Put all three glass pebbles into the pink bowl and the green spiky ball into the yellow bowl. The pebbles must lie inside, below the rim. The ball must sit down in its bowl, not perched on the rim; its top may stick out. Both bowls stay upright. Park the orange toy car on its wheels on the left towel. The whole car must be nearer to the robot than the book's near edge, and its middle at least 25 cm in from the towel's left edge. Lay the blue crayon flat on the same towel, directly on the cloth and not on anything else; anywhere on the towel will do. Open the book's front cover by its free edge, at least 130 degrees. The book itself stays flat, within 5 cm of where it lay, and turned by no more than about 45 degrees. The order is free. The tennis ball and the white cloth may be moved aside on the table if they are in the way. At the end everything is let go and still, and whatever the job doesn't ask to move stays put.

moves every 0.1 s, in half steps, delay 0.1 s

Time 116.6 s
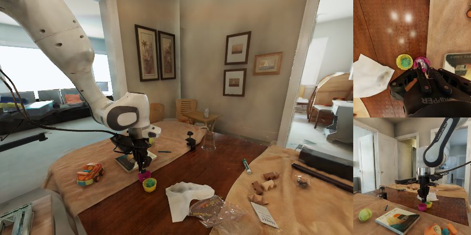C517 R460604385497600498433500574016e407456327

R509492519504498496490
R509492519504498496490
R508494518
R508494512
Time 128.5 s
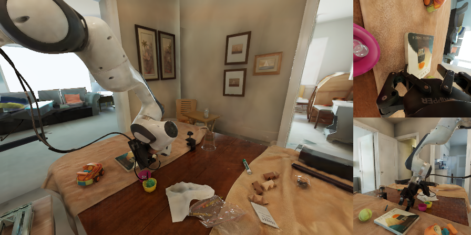C517 R448608424447567552452425546088e430473334

R485476508
R486474506496504499500
R485474505494504497500
R483474504493504499500
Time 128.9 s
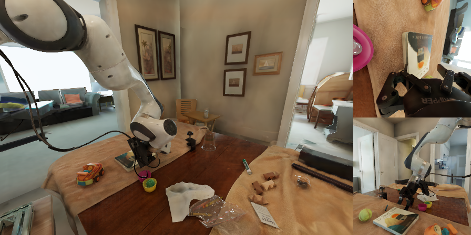C517 R447606425447566552451425545088e430473334

R482474502493504499500
R487478496493502499500
R492482488493502499500
R499488477494502500500
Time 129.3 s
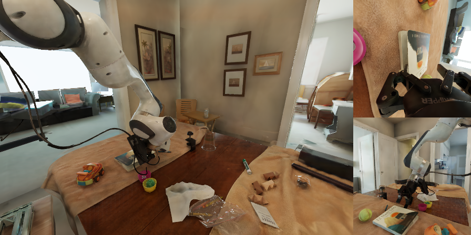C517 R447604427447567553451425546088e429472334

R506492470494502500500
R510494466494502500500
R507500466494502500500
R500506470
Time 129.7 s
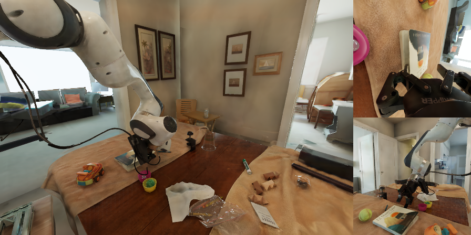C517 R448604426448567553452426546088e429472334

R495508473
R492512479
R491516483
R491518483
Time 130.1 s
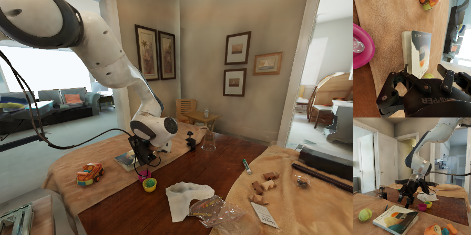C517 R449605425448567553453426547088e429472333

R492514485
R495512485
R498508487
R498506487
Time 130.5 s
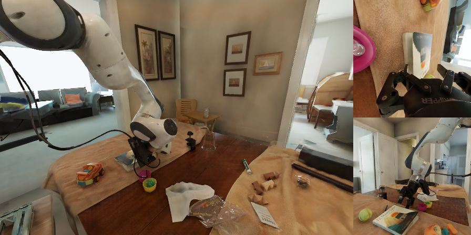C517 R448606424447567553453425547088e430472334

R498504487
R498504487
R498504487
R497504489
R497502492
R497500494
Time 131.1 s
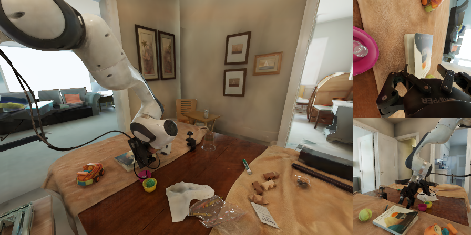C517 R448607423447567552453426548088e430472334

hold
R500496497
R500496497
R500496497
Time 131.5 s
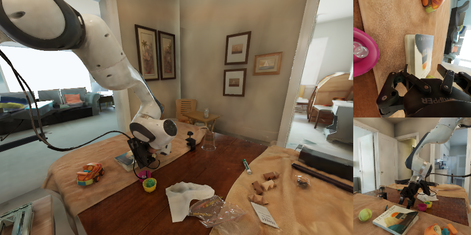C517 R448607423447568552452426548088e429472334

hold
hold
hold
hold
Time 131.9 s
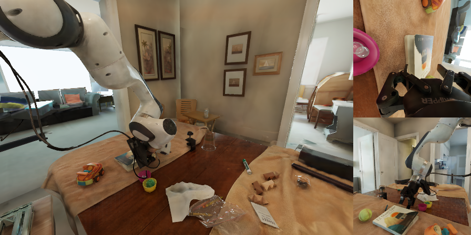C517 R448607423448568551452427548088e429472334

hold
R499498504
R495496509
R491496513
R487496518
R484494520
R482492522
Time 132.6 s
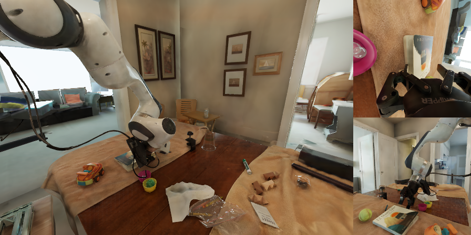C517 R446607424447568551451427547088e428471334

R481488523
R481484526
R480480528
R480476528
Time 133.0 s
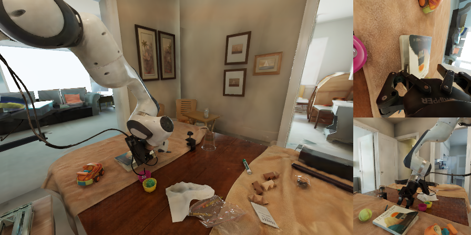C517 R444606426447569550450427547088e427471335

R480466525
R480456525
R478448524
R480442522
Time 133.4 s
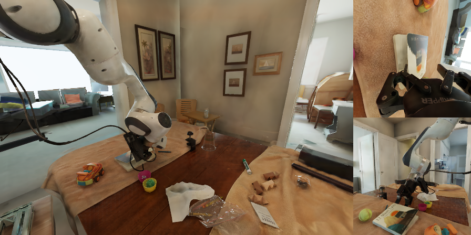C517 R442602428448569550450428548088e425469335

R474430525
R469418528
R452402543497502500500
R436392555493502496500
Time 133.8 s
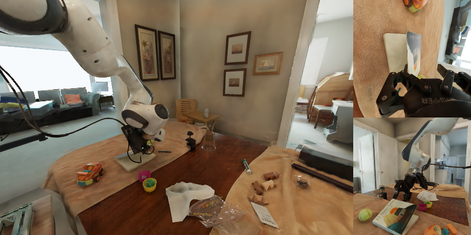C517 R440594431449570550449429548088e419465333

R425404561487502491500
R422422561481502485500
R429444557481502482500
R433464558479502481500
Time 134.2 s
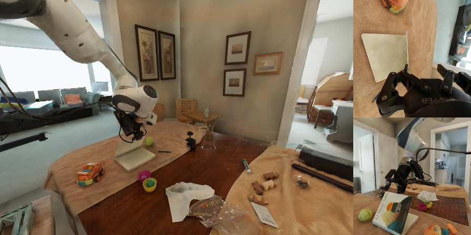C517 R429579442455577545444436553088e408459333

R434478559478502482500
R440488562480504484500
R441498570480504484500
R441506576482504484500
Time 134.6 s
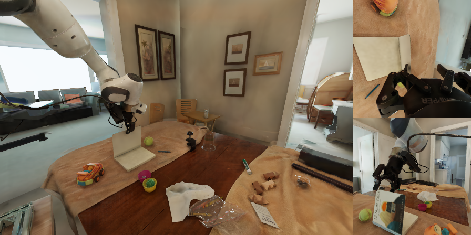C517 R420576448463585536438448559088e402457334

R445514577482504484500
R447530581481504485500
R449546581481504485500
R454554583481504485500
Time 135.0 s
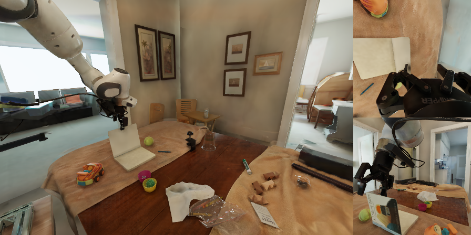C517 R410576456473592528433461563088e398459339

R456566580481504485500
R458576578480504487500
R462578574480504487500
R466588566477502487500
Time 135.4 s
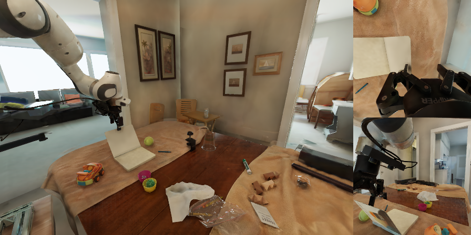C517 R401582465483596520430473567088e396464348

R470596562475502485500
R474598555474502484500
R492542539478504488500
R505486524484504494500
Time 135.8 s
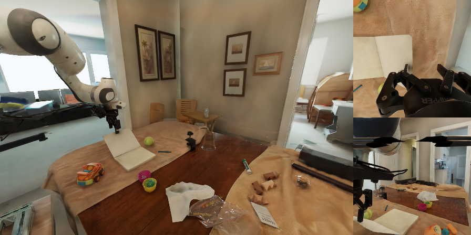C517 R395593472492599510428487569088e392472358

R520436508489504498500
R527410495492502500500
R522432488492502500500
R512464484492502500500
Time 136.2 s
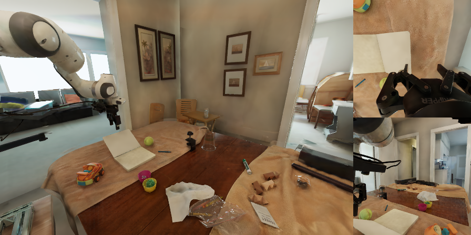C517 R397584474494599509429489569088e391473359

R505494486493500502500
R504514487492500503500
R504520487492500503500
R504518487492500503500
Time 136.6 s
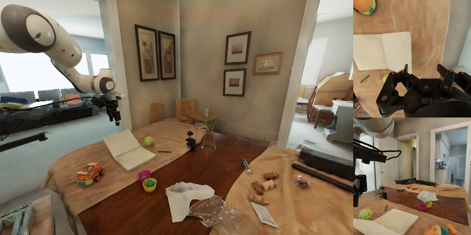C517 R397579474495599509429490570088e390470357

R504516493494500503500
R501512499
R500508503
R497502506
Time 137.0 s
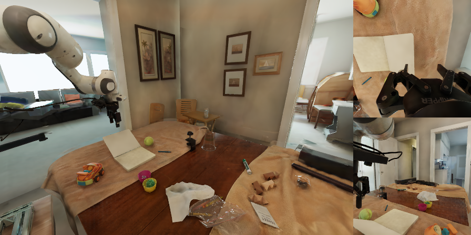C517 R398582472494600506429492570088e391471357

R496498507
R495496509
R496496507
R497498503
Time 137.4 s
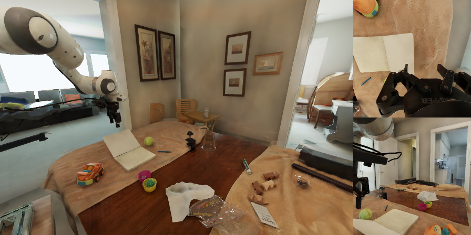C517 R398582472494600506429492570088e391471358

hold
hold
hold
hold
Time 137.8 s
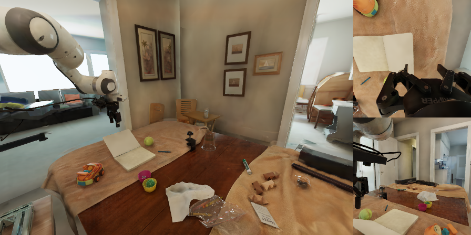C517 R398582472494600506429491570088e391471358

hold
hold
hold
hold
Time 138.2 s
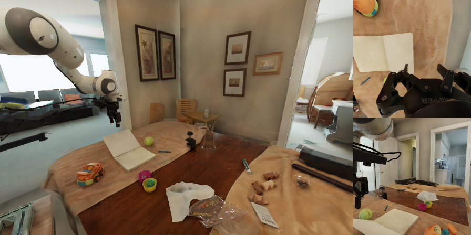C517 R398582472493600506429491570088e391471358

hold
hold
hold
hold
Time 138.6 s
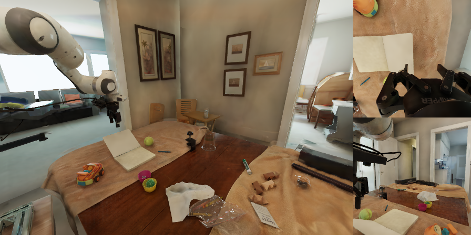C517 R398582472493600506429491570088e391471358

hold
hold
hold
hold
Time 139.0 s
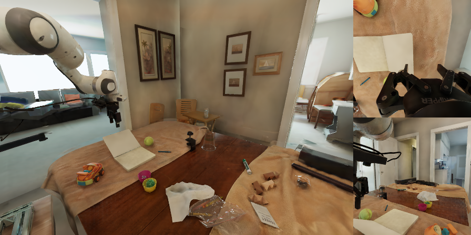C517 R398582472493600506429491570088e391471358

done
